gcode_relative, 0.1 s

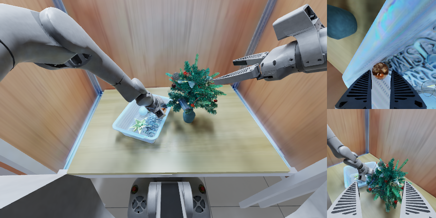R 291 -188 451, 63 52 -57, 71 -69 14, 119. L 514 38 42, 52 -27 -81, -35 80 -49, 54. Base. Head 0 45. Camera -114 27 679, 71 0 -71, 0 -100 -1

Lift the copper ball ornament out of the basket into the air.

T2 G91 G1 X0.3 Y0.0 Z0.1 A0.0 B0.0 C0.0 S54.4
